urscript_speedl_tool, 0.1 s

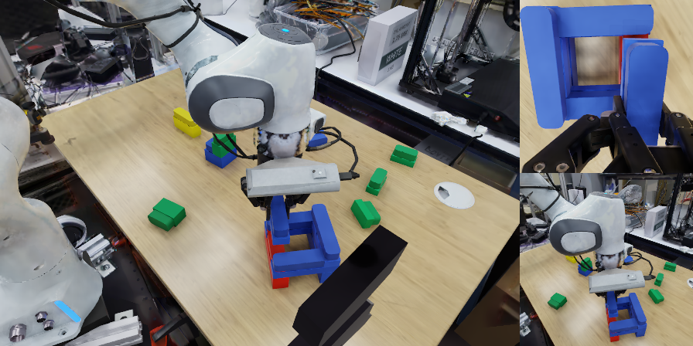R 34 505 440, 0 100 -1, -100 0 -8, 31. Camera 624, 0 68 74, 100 0 0

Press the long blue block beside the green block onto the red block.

speedl(in_tool([0.053, 0.005, 0.012, -0.01, 0.00, -0.05]), a=5)
rq_move(255)
